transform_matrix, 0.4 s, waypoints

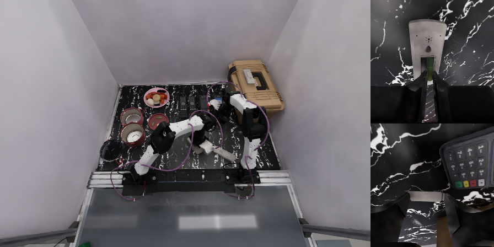R 395 -241 33, 8 19 -98, 92 -40 0, 61. L 216 -24 38, -23 5 -97, -56 81 18, 9. Camera -179 32 952, 50 0 -86, -1 -100 0
right matrix: 0.394 0.915 0.084 0.395 0.896 -0.403 0.189 -0.241 0.207 0.000 -0.978 0.033; gripper: 0.061
left matrix: -0.795 -0.561 -0.232 0.216 -0.586 0.808 0.052 -0.024 0.158 0.177 -0.971 0.038; gripper: 0.009

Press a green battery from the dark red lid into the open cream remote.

right matrix: 0.392 0.916 0.085 0.395 0.896 -0.401 0.189 -0.241 0.207 0.002 -0.978 0.034; gripper: 0.056
left matrix: -0.794 -0.562 -0.232 0.216 -0.587 0.808 0.052 -0.024 0.158 0.177 -0.971 0.038; gripper: 0.025
